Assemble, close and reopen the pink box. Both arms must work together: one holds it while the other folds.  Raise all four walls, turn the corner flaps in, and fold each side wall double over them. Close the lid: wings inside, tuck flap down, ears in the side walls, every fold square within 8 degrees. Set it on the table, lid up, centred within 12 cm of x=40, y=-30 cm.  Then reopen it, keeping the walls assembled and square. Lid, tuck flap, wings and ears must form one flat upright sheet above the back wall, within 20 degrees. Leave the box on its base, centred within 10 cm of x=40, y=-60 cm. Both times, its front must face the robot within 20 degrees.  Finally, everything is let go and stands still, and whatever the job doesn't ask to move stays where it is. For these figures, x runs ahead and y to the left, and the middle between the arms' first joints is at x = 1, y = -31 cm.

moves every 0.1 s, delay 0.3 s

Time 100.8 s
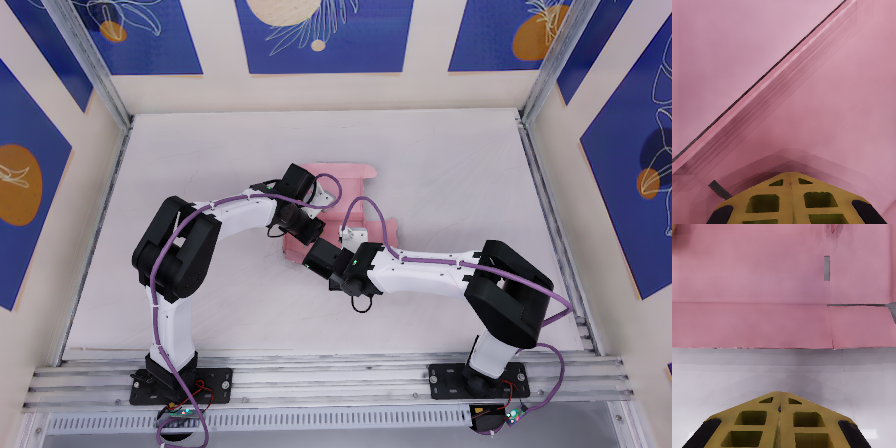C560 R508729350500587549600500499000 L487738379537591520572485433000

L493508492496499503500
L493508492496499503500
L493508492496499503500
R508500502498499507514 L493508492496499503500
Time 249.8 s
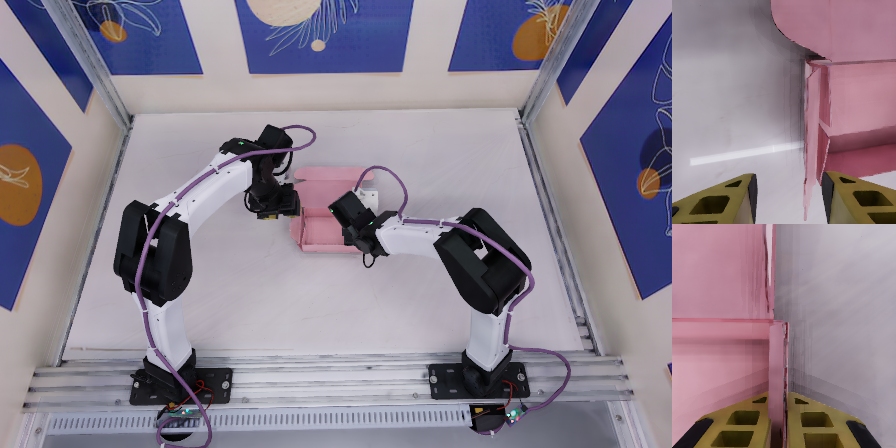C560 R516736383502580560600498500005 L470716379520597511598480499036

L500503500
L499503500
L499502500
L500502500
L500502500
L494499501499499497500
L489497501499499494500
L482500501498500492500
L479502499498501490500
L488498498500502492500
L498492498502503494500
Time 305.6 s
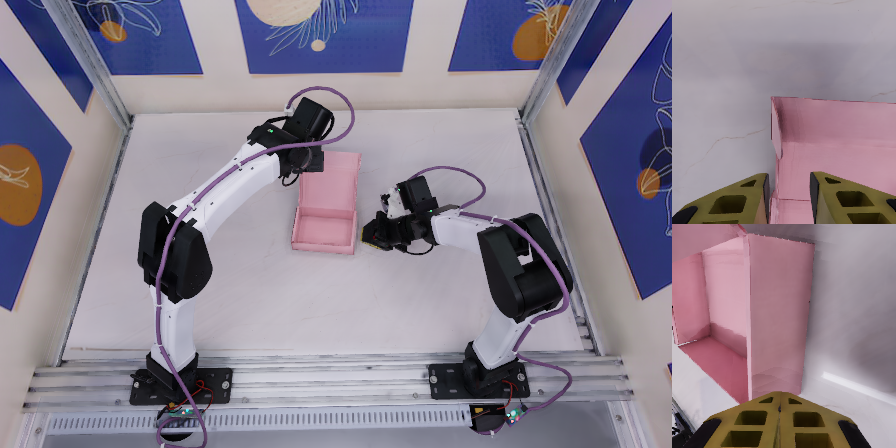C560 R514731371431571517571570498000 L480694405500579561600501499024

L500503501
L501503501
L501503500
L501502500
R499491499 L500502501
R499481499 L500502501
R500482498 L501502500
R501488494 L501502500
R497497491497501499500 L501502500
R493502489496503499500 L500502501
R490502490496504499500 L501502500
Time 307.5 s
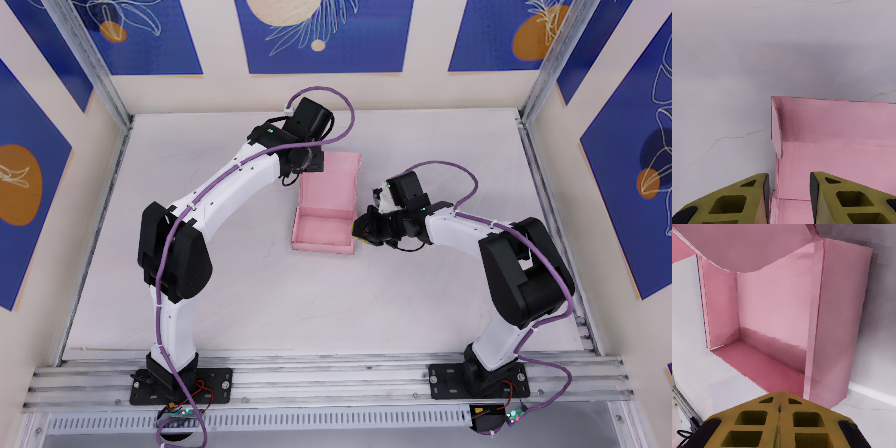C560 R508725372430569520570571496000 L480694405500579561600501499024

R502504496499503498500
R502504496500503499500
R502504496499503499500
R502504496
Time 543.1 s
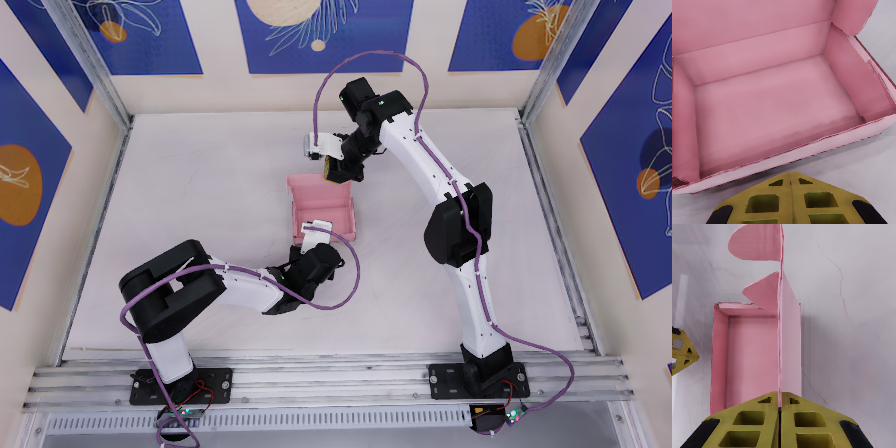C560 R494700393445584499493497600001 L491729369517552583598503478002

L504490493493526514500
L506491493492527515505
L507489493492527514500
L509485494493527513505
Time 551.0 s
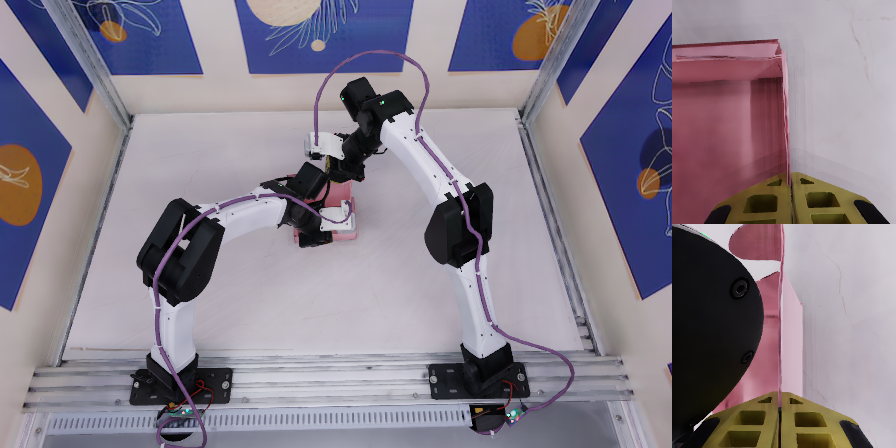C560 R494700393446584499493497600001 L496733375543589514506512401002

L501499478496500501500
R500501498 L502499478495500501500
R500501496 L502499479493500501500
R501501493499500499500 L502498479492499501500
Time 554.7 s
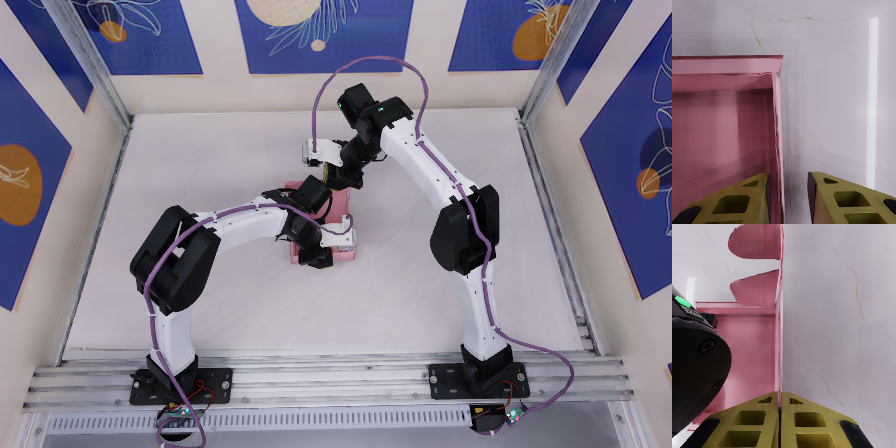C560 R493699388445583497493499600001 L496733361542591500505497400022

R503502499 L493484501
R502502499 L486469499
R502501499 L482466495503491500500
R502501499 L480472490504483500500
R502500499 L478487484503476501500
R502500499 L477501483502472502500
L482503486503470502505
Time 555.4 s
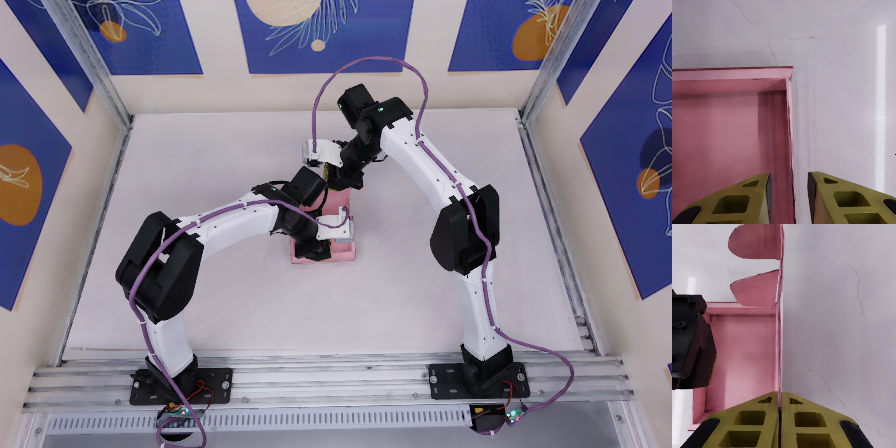C560 R493699388445584497493499600001 L495723362546589507508504400022

L485499491505469501505
L486496499505468499505
L485497506503467498500
L484499509501467498500
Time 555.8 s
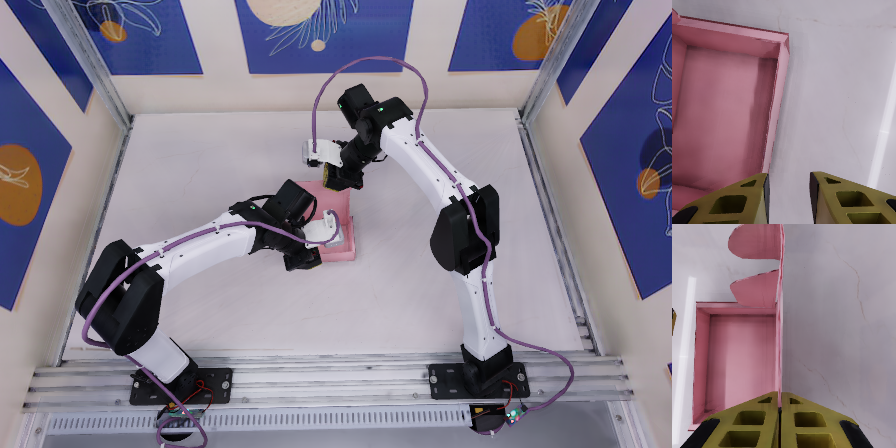C560 R493699388445584497493499600001 L488718355541589520529508405025

L484501509500467498500
L483501506499468497500
L482500505499468497500
L481500504498468498505
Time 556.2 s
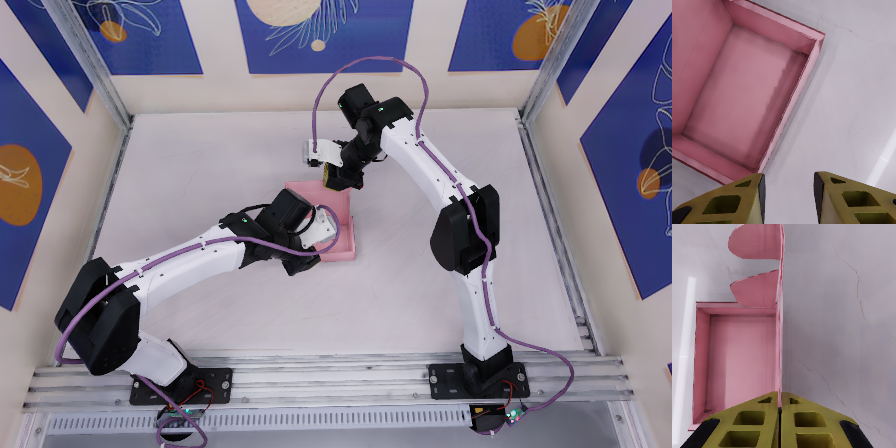C560 R493699388445584497493499600001 L485714356536587534554510417028

L480502502498468499505
L479501501497468499505
L479497503498467499500
L481495510497470499505
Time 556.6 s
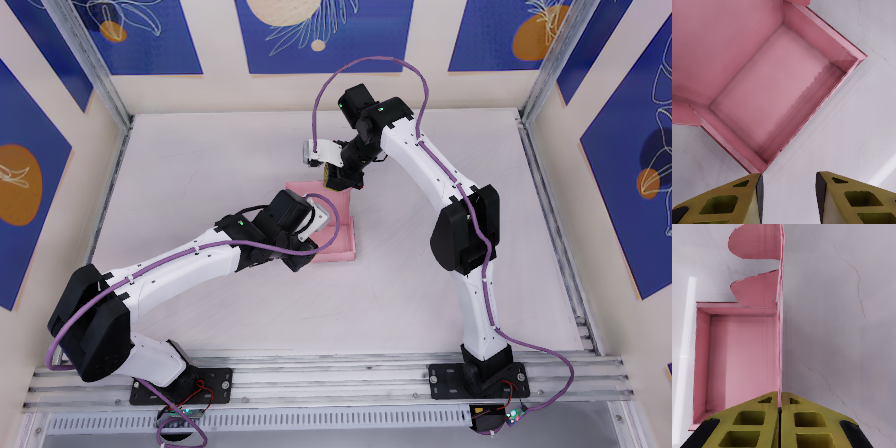C560 R493699388445584497493499600001 L482711358530585544575507435031

L484494516495472500500
L487499514495480501500
L485508514493482503500
L482515511491483504500
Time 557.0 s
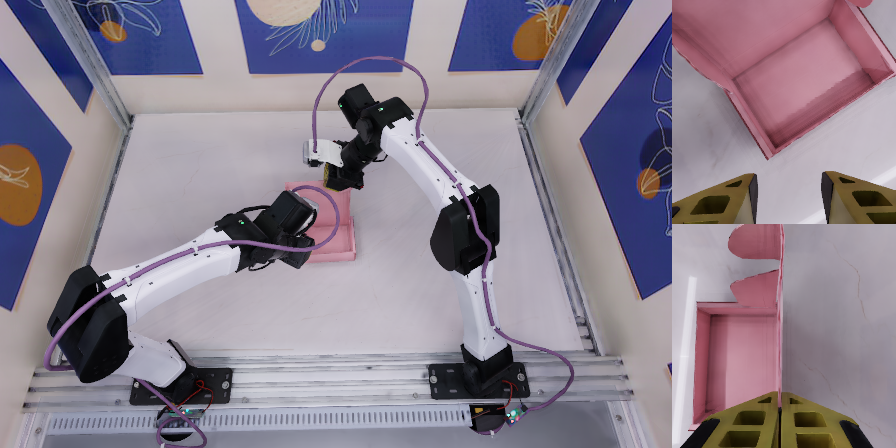C560 R494699387445584497493499600001 L479708359520586548590503456037

L483513513491483504500
L487512509493487504500
L488512507494489504507
L488512506494489504507
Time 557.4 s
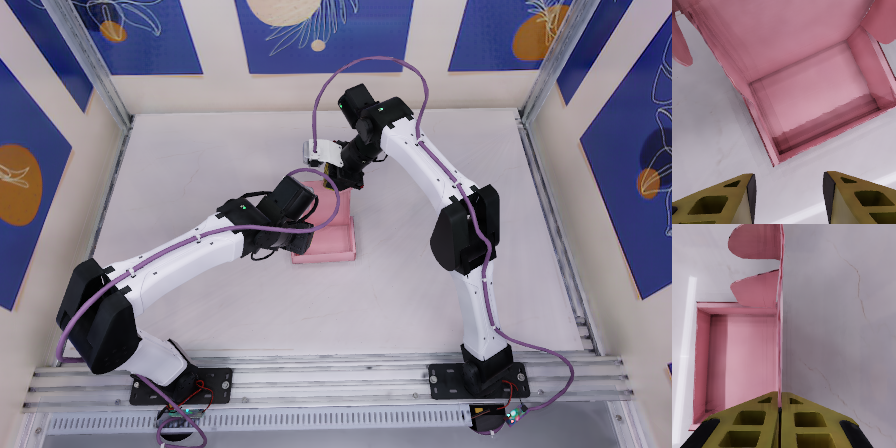C560 R494699387445584497493499600001 L478706363515587547595500469037

L488512509493488504500
L488512510493488503500
L488512509493488503500
L489513505494491503500
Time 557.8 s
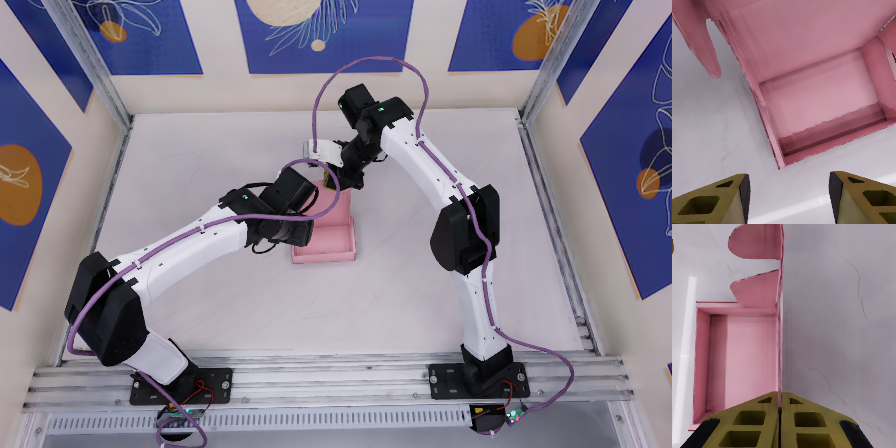C560 R494699387445584497493499600001 L476705365512589545597499476044

L491514502494493503500
L493514500495495504500
L494514501495495503500
L494514501496496503500
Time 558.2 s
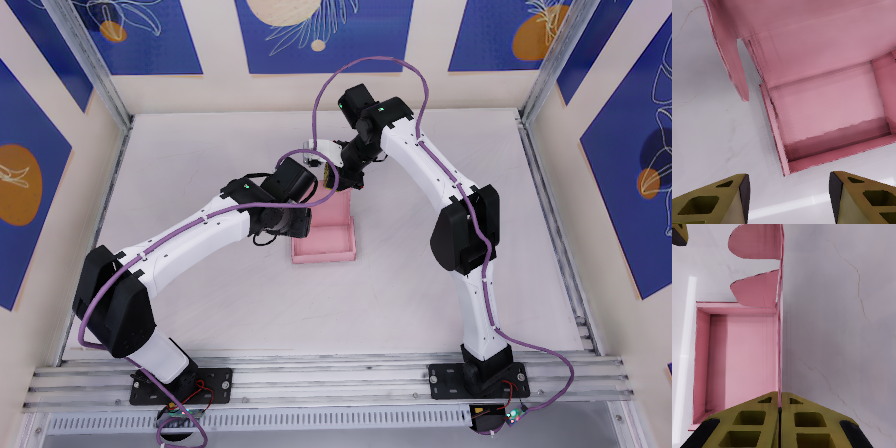C560 R494699387445584497493499600001 L475704368509590543599498483044

L494514501496496503500
L494513501497497503500
L495508500498497502500
L497504500
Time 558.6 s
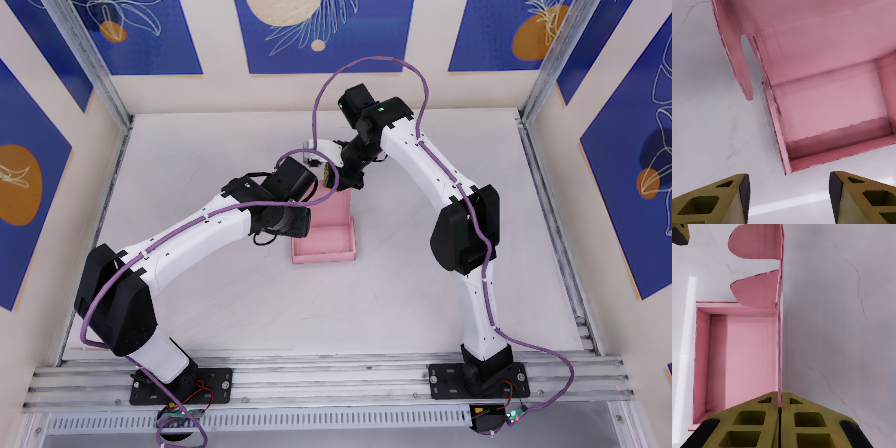C560 R494699387445584497493499600001 L475705368508590542599498485044

L498502499
L498502500
L498502500
L498502500
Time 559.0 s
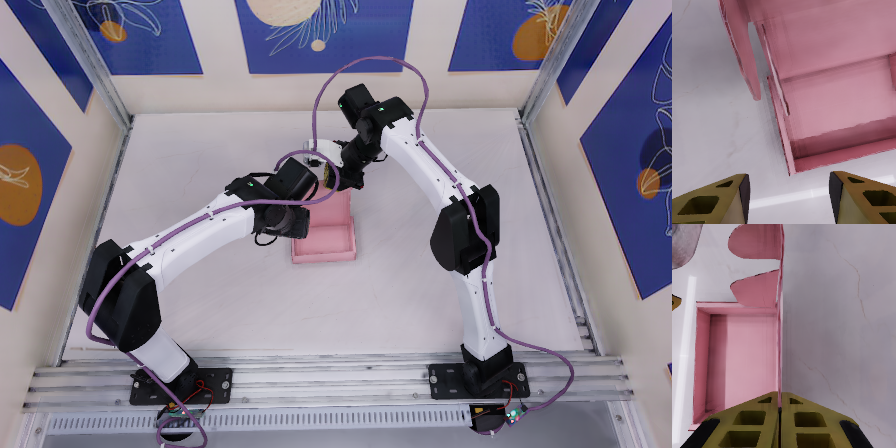C560 R494699388445584497493499600001 L474707368506591540599499487044

L498502500
L498502500
L499502500
hold
hold
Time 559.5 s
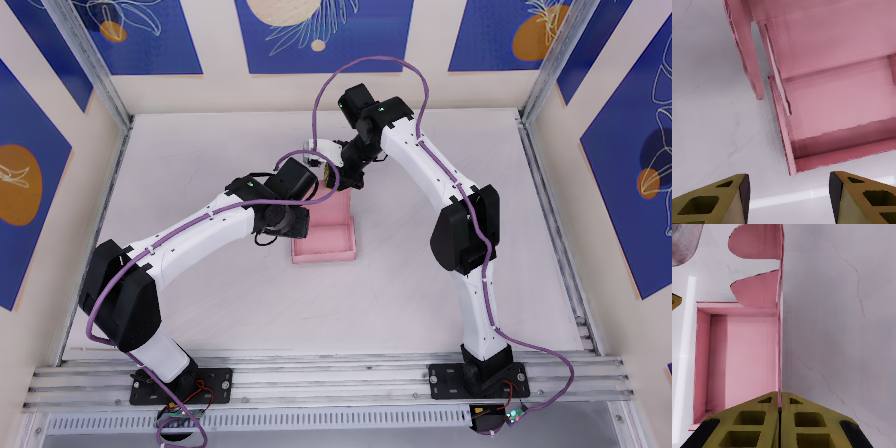C560 R494699388445584497493499600001 L474707368506591540599499488044

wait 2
L498503511
L496505522
L496506532
L501500538
L509491531504503496500
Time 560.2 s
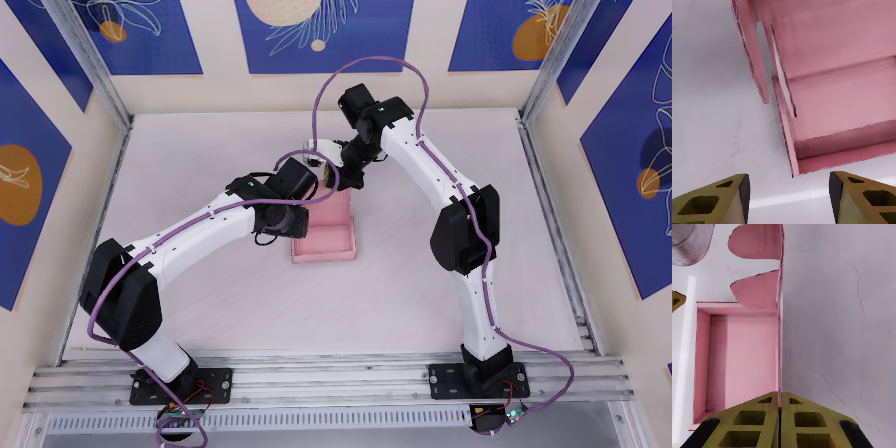C560 R494699388445584497493499600001 L472709369503592539599501489044

L512487522505512494500
L512486514504519494500
L510486512504525494495
L508486511504527493495
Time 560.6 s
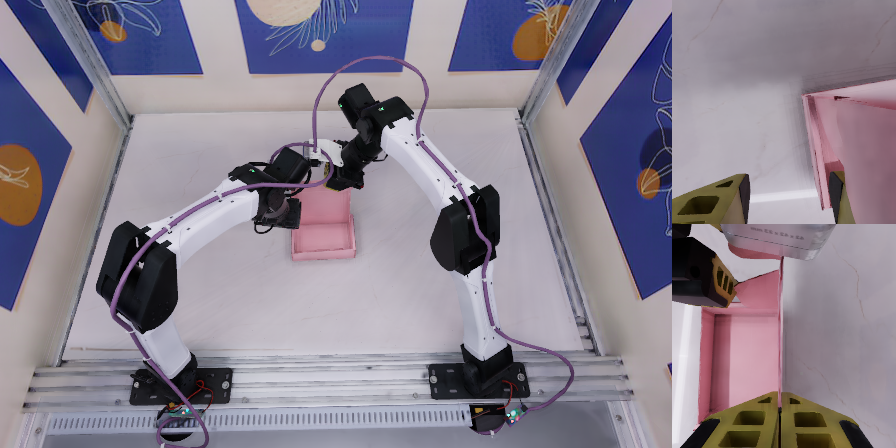C560 R494699388445584497493499600001 L468714376498593536600505491044

L509485510505530493494
L510486506504531493495
L511484505505532493494
L512483505505533492495
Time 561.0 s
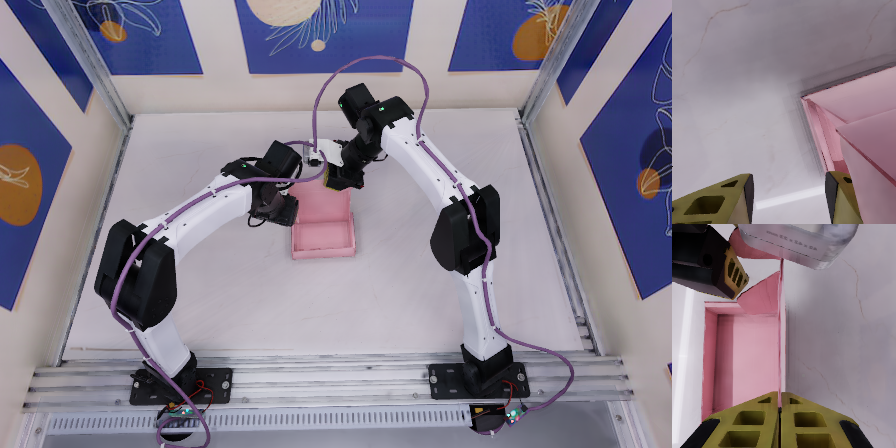C560 R494699388445584497493499600001 L466714379505594534597505474039

L511483505505533492494
L511483505505533492495
L512483505505533492494
L513483505504533492495
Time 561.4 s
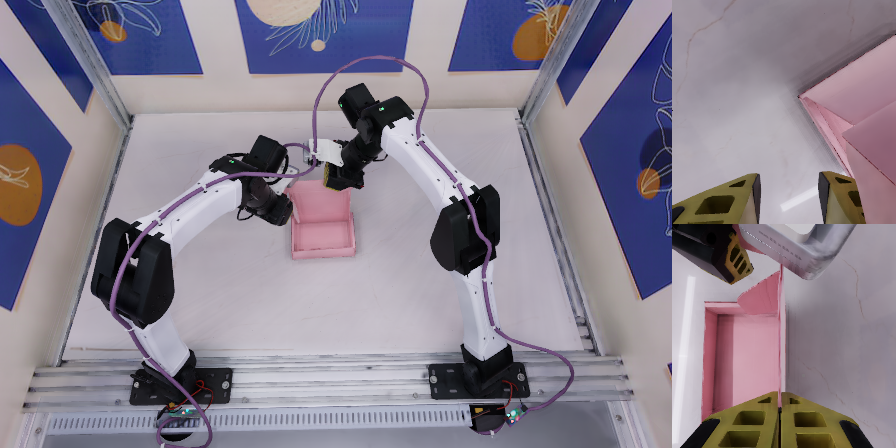C560 R494699388445584497493499600001 L465714380514594530587503451032

L514483506503533492494
L514485506502533493500
L512489503501532494494
L511491500500532494495
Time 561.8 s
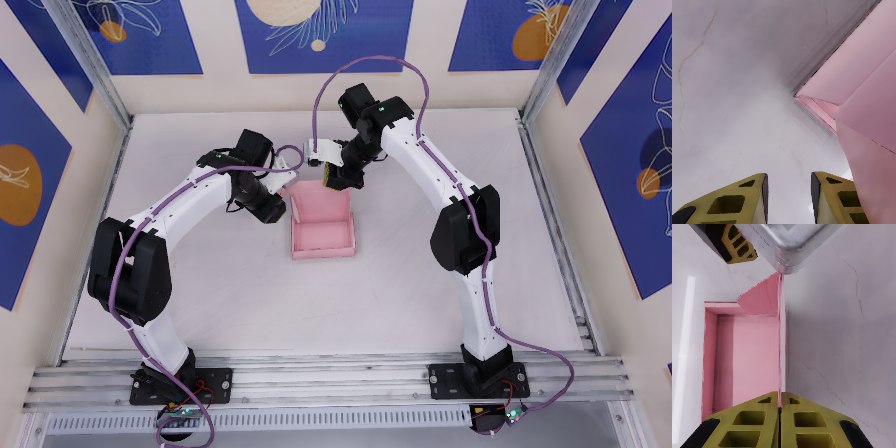C560 R494699388445584497493499600001 L464713382524593526572501430024

L511490500500532494494
L511489500500532493500
L512489499500532493494
L511490498499532493500
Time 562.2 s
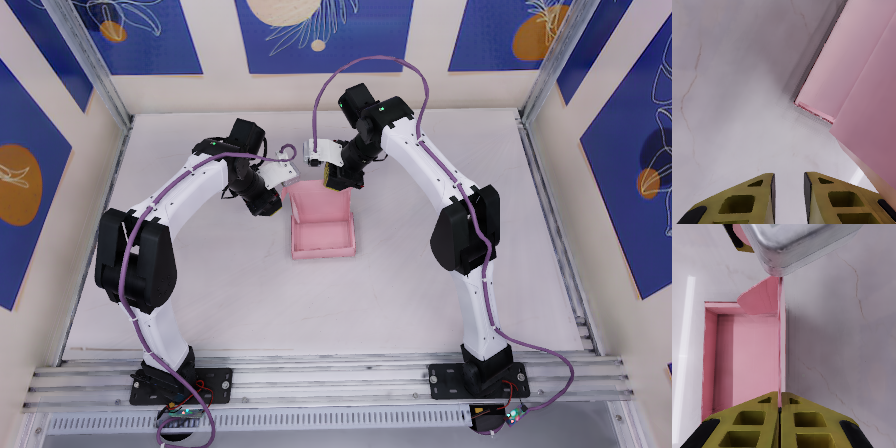C560 R494699388445584497493499600001 L463713385531593520551501414017

L511491497498532493500
L511491497498532493500
L510491493498524493500
L510491490498516493500
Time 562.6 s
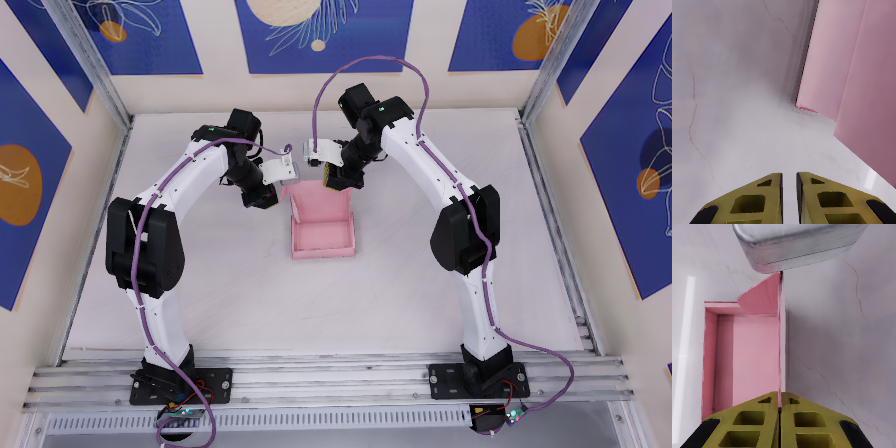C560 R494699388445584497493499600001 L463712388535593511527501404010

L510490488497510493500
L511490492498507493500
L511489494498505493500
L511489495498504493500
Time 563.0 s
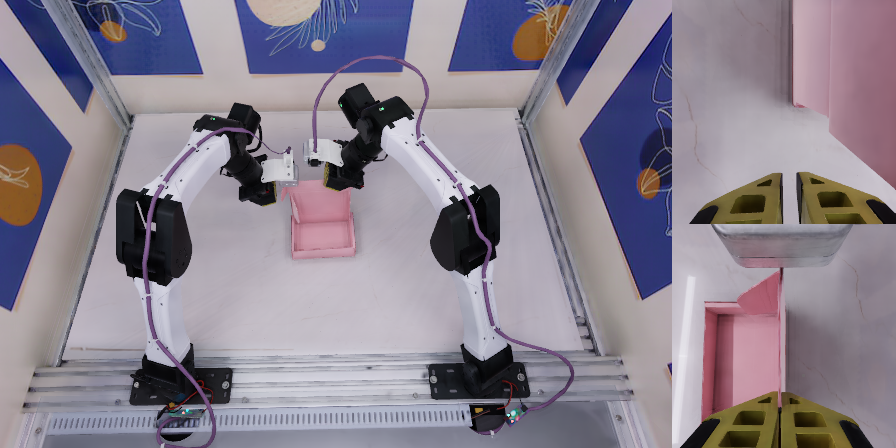C560 R494699388445584497493499600001 L463713388536593503508501400010

L510491496498503494500
L507496496498502495500
L505499497498501497500
L503500498
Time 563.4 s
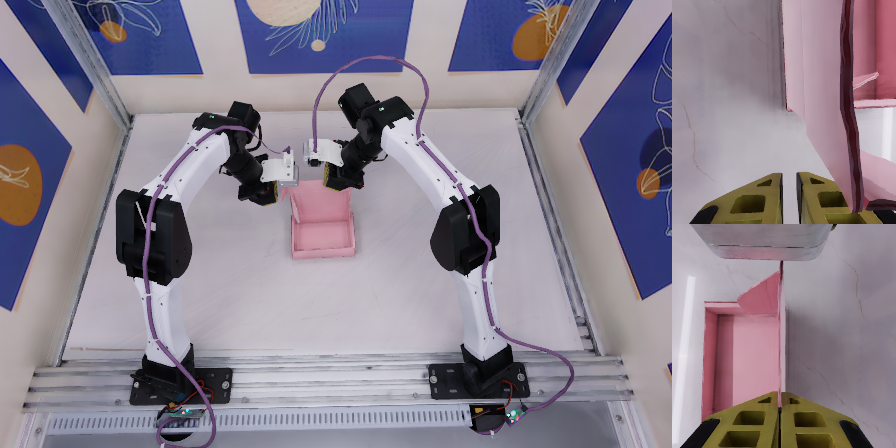C560 R494699388445584497493499600001 L465711387539592502504500400010

L501501500
hold
hold
hold
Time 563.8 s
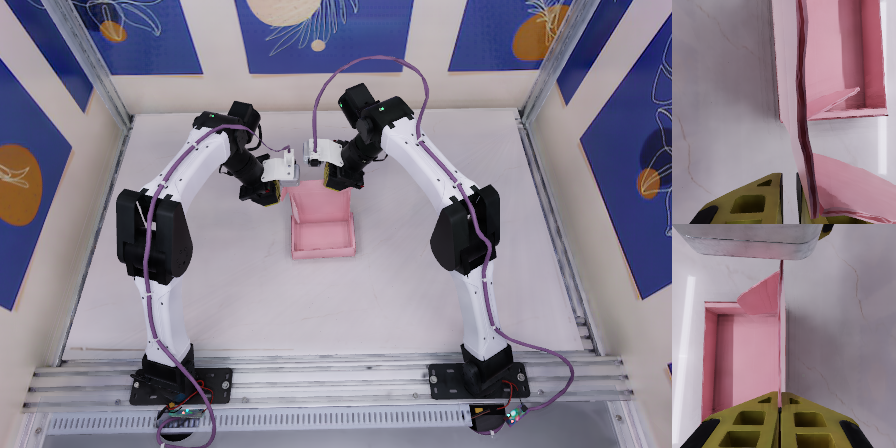C560 R494699388445584497493499600001 L466710386542591499503498400010

L489498500506498498505
L478496498510495495505
L479495499510496495500
L488486506512497496500
L500483507514493494500
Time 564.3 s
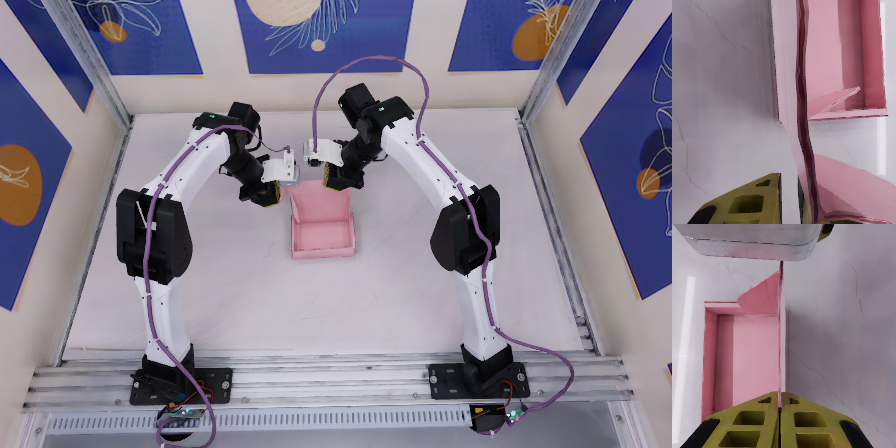C560 R494699388445584497493499600001 L465712385543590498503497400013

L503488498511487492500
L503489492510481490500
L503486497511478488500
L504485501512476487506
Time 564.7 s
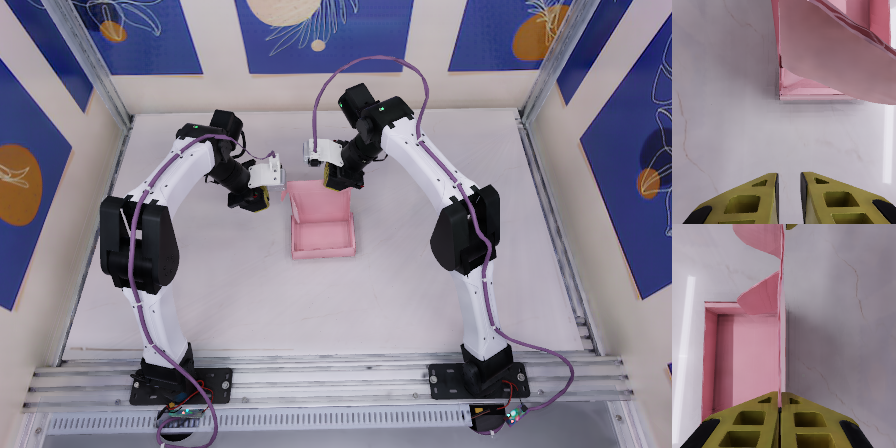C560 R494699388445584497493499600001 L460712383545589505509501400014

L503486503512474487506
L503486503512473487506
L503485504512473487500
L503484505512474487500
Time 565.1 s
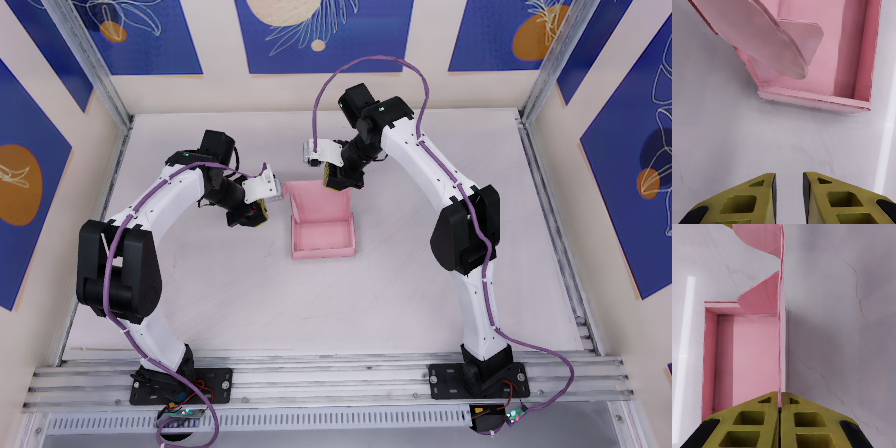C560 R494699388445584497493499600001 L459713377550585516528502404018

L502484506513473488500
L506486507514473490500
L509486509516473491500
L510485512517473492506
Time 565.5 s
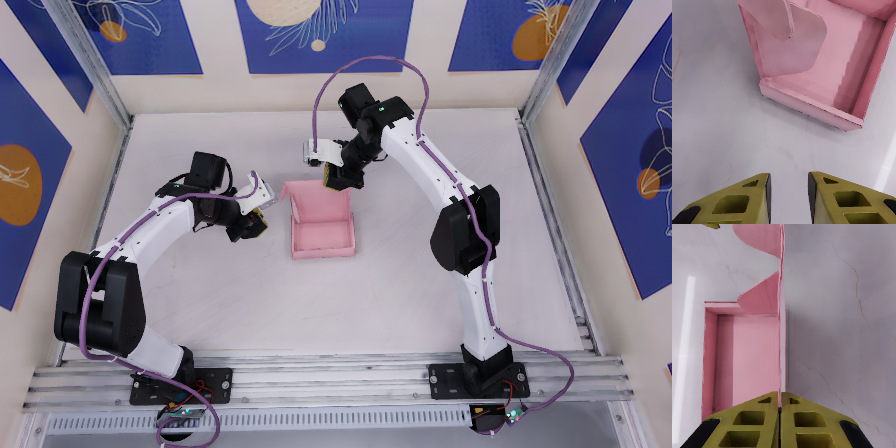C560 R494699388445584497493499600001 L459713373553579531551500414022

L509484514518471492506
L507482515519470492505
L506480515520469491500
L504478515520468491500
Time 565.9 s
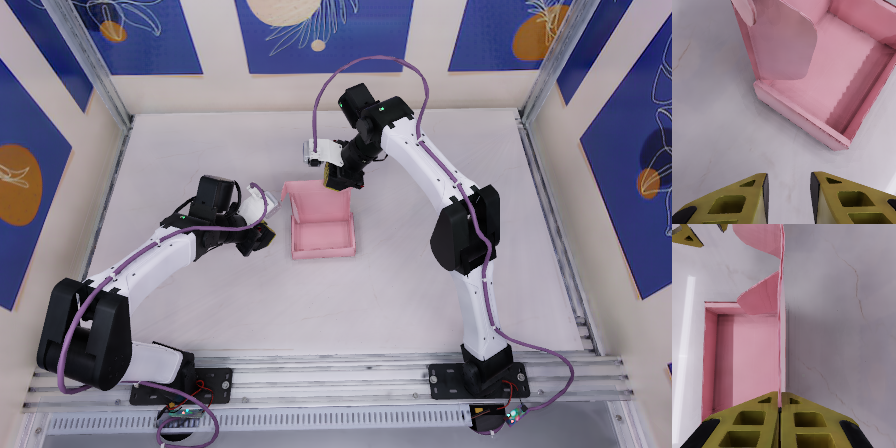C560 R494699388445584497493499600001 L462715369549575545567501426026

L503477515521468490500
L502475514521468489500
L501475513522467488500
L501473513522466488506
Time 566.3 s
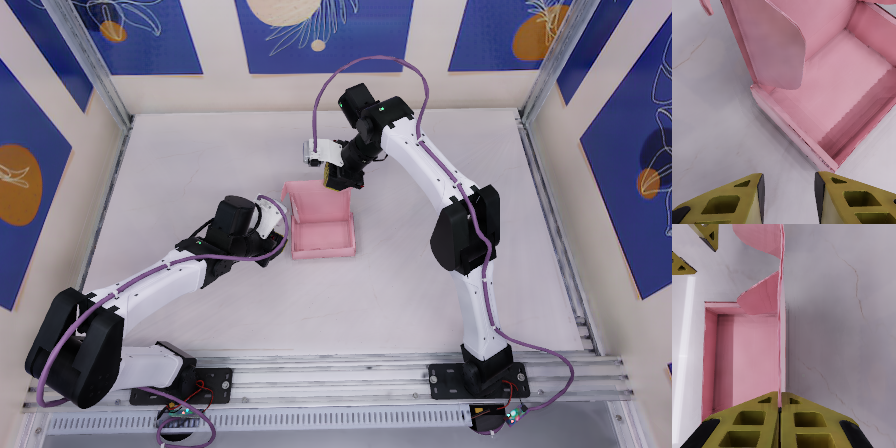C560 R494699388445584497493499600001 L467717367540570559580504441029

L500474512522466487506
L499478514520465489500
L497481515518465490500
L498479517517465491500
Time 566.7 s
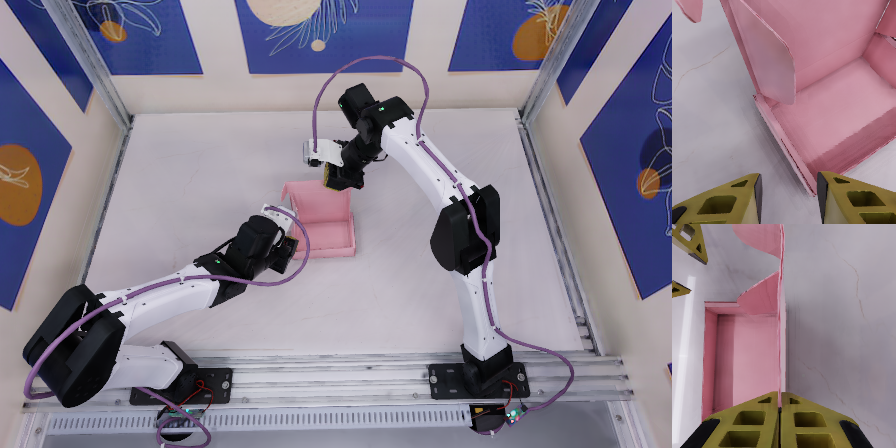C560 R494699388445584497493499600001 L472716366528562573591507459033

L501471520519465490500
L503468519519465490500
L500475514518465492500
L496480509515467495500
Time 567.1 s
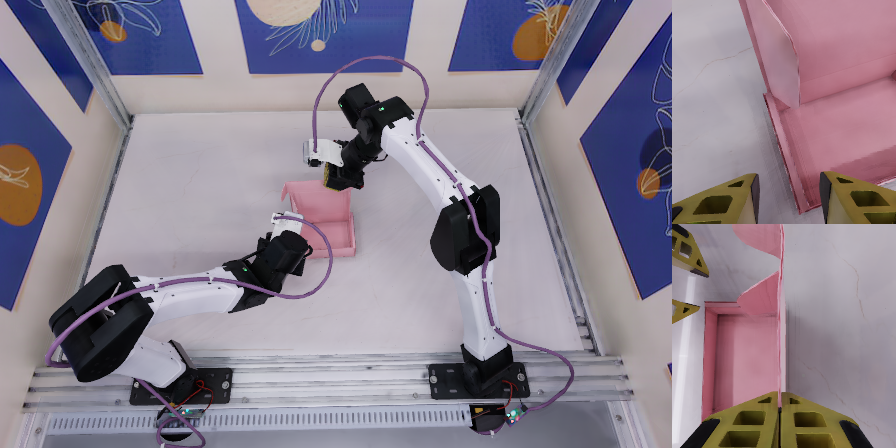C560 R494699388445584497493499600001 L474718368509556582598509483034

L493483506514470496500
L491484503513474497500
L490485502513476498500
L492486501513477499500
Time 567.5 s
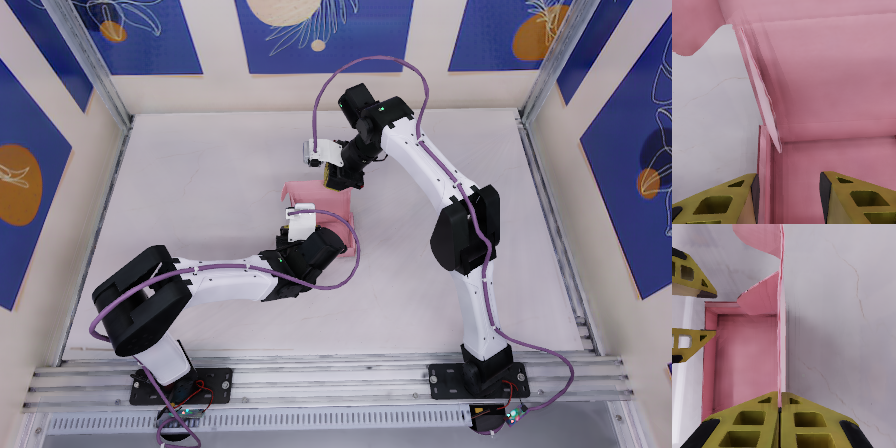C560 R494699388445584497493499600001 L480715372490549587599505509034

L494486501513478500500
L492485499512483501500
L489485497511488502500
L487485496510492503500
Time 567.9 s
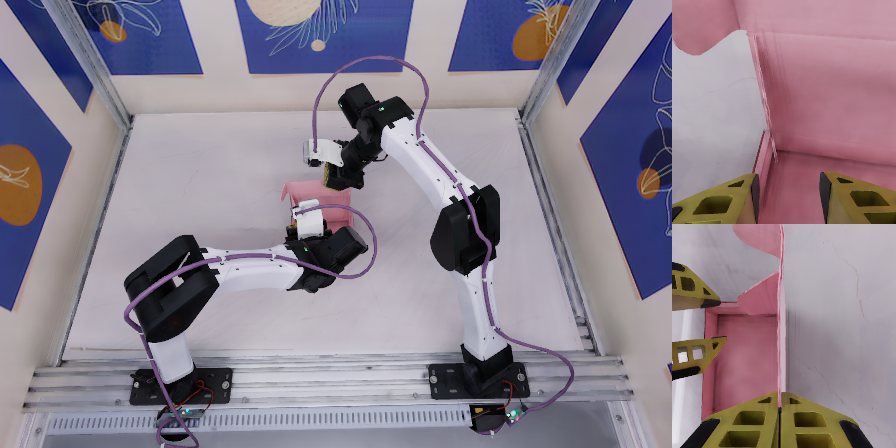C560 R494699388445584497493499600001 L481715374474546585596502528034

L491485498510494502500
L494484499510495502500
L496484500510496502500
L496486500509497502500
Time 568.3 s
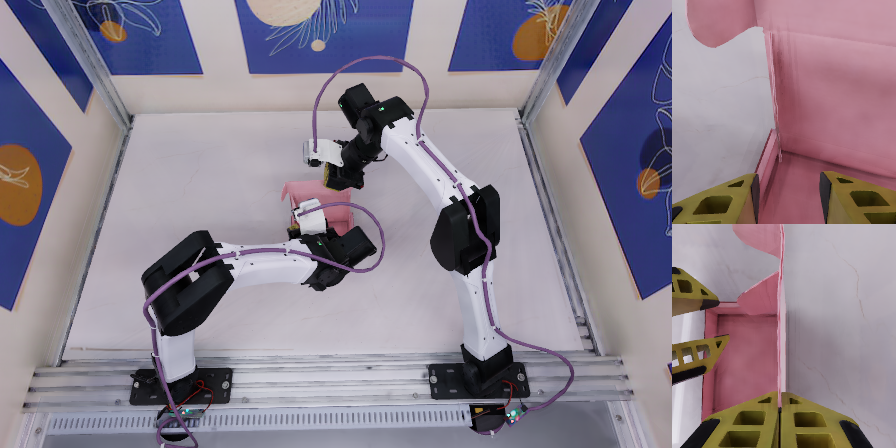C560 R494699388445584497493499600001 L481715374467545583593501537034

L496489501508497502500
L496491501506498502500
L497494501504499501500
L499497501
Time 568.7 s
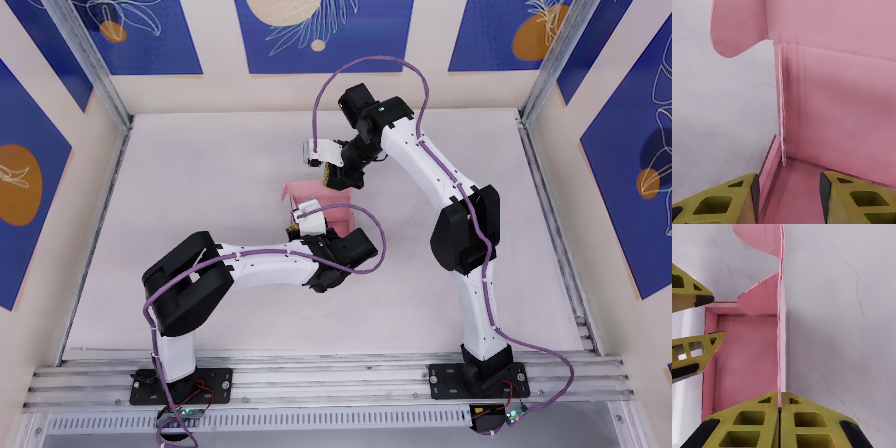C560 R494699388445584497493499600001 L480713373465541584592499539034

L500499500
hold
hold
hold
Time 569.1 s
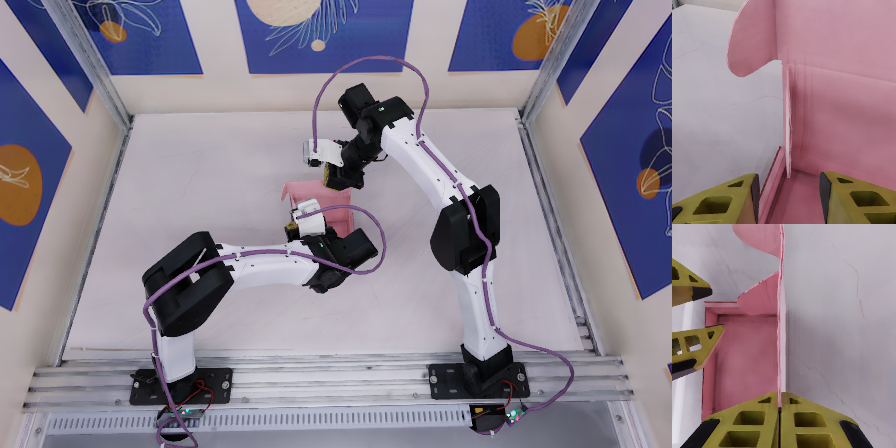C560 R494699388445584497493499600001 L479711374462537585591499541034

hold
hold
hold
hold
hold
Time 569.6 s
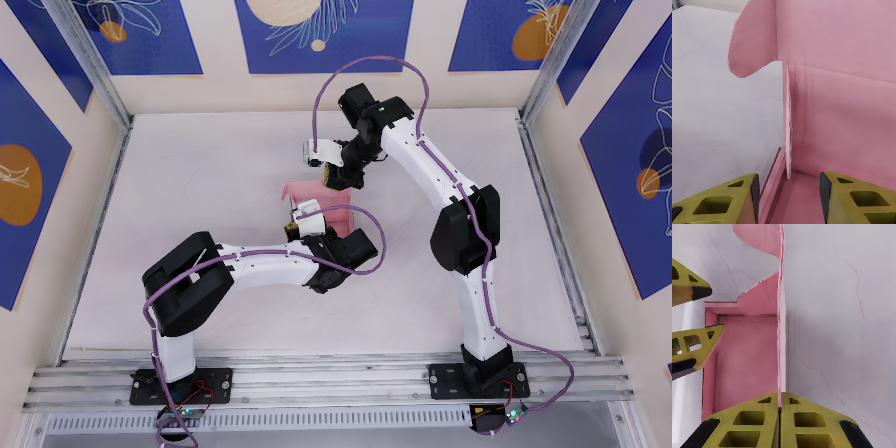C560 R494699388445584497493499600001 L479711374462536585591499541034

hold
L497503508499499500500
L493506517
L490509525498498500500
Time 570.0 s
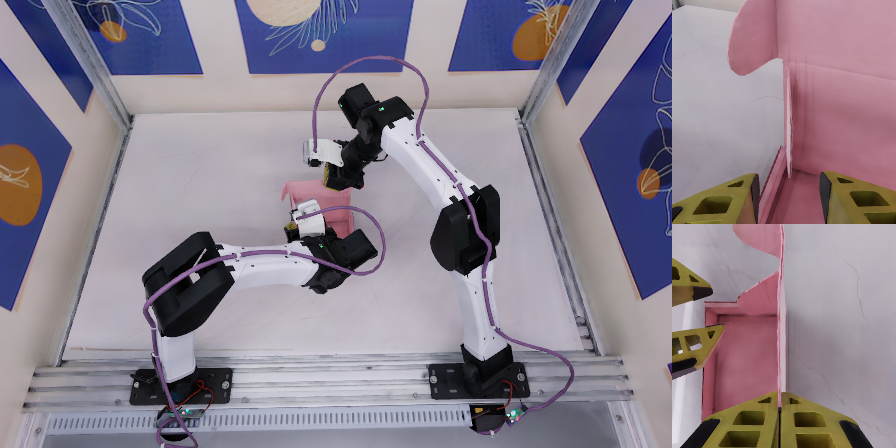C560 R494699388445584497493499600001 L479711374462536585591499541034

L488512529498497500500
L492511523498498499500
L498512514
L501512507497501500500
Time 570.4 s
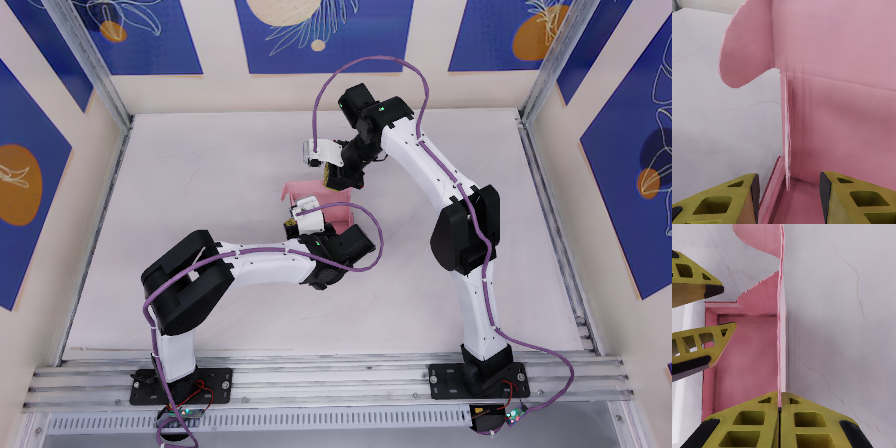C560 R494699388445584497493499600001 L478711377462536585591499541034

L499512504495507500495
L496511503493514500495
L494506502492519499494
L500490505494522495495
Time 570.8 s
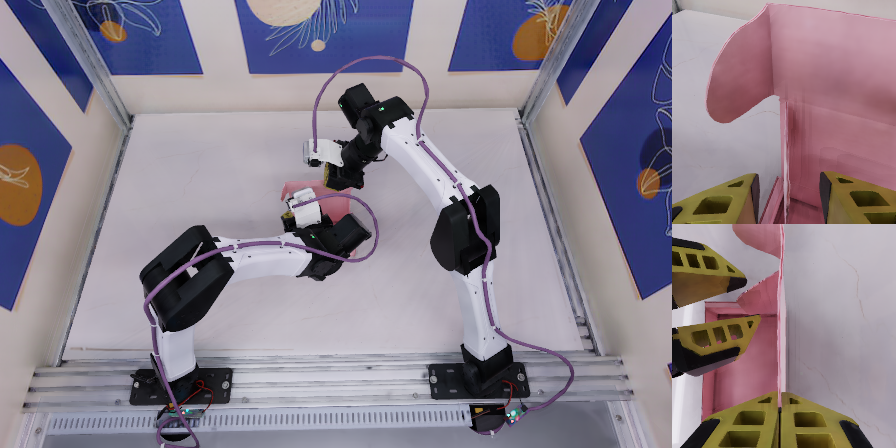C560 R494699388445584497493499600001 L477711381462536585591499541033

L507480508497524492494
L509482508496526493495
L508487507495527496494
L508488506495527496495
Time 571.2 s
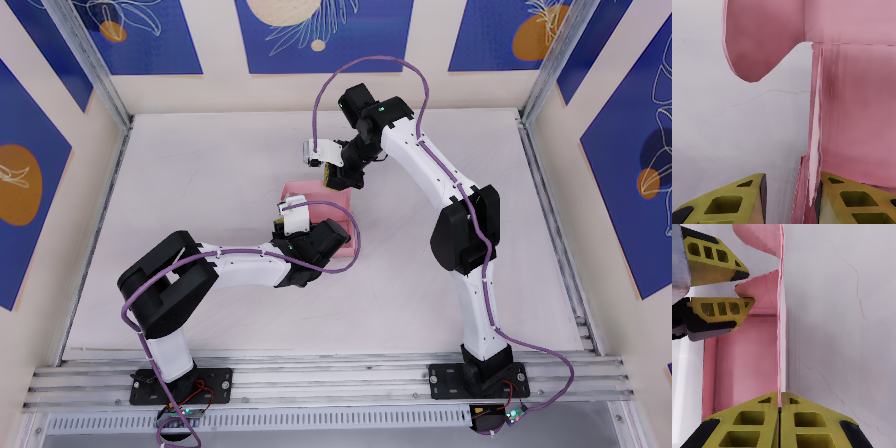C560 R494699388445584497493499600001 L472717379474544586596506526026

L509487505495528496500
L510486505495528496500
L510486505495528497500
L510486503495529497500
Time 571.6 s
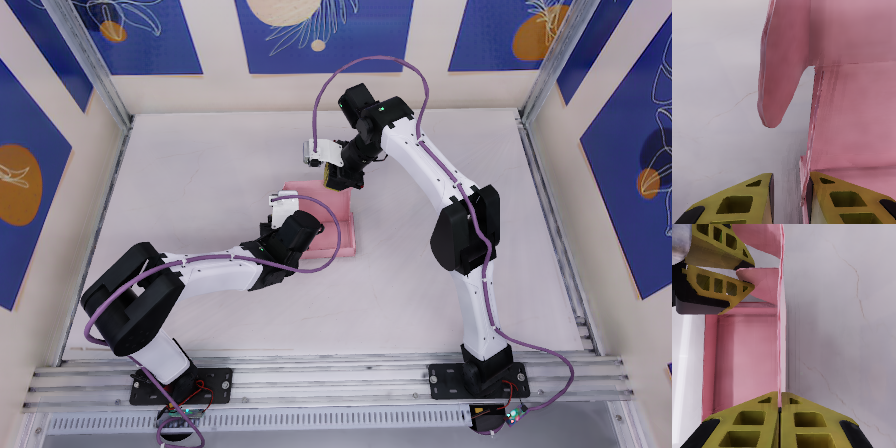C560 R494699388445584497493499600001 L470716380493551586600506504019

L510488501495529498500
L508490499494530499500
L509493497496523499500
L511493496497516498500
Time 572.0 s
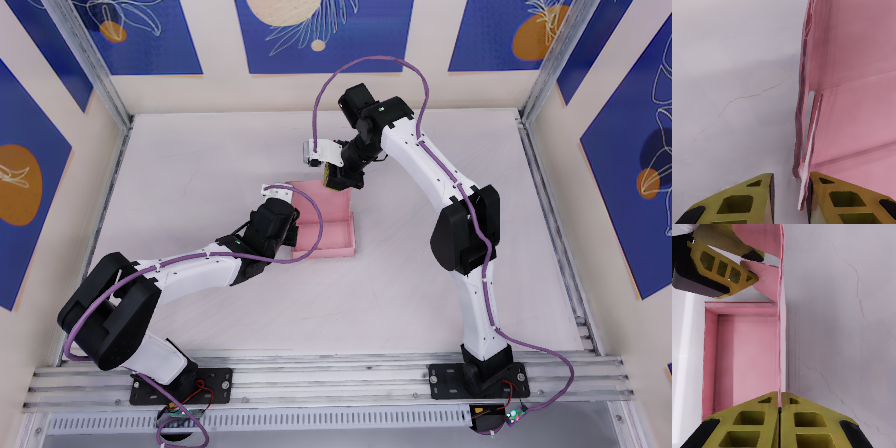C560 R494699388445584497493499600001 L469714381512557581598506481019

L513491496499511497500
L510489498500507497500
L508487500501505496500
L507486501502504496500
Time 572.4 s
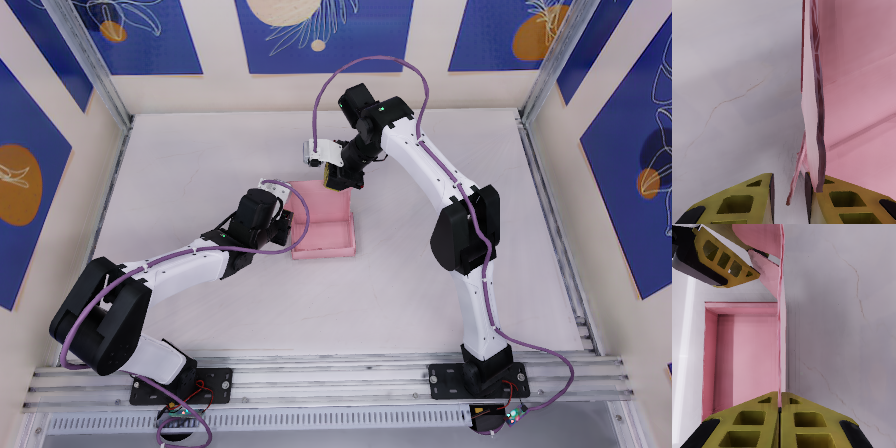C560 R494699388445584497493499600001 L469714381524561575593506465019

L506486502502502496500
L503488503502501497500
L502491504
L501494504
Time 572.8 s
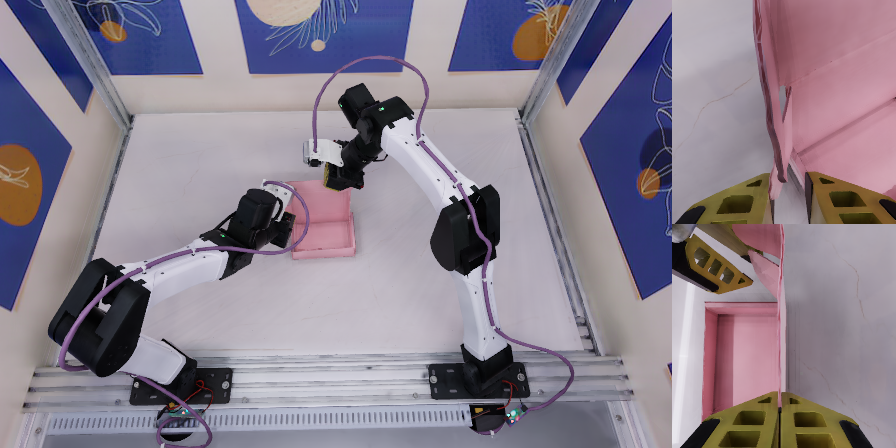C560 R494699388445584497493499600001 L470714380528562573592505460019

L500496503
L500498501
hold
hold
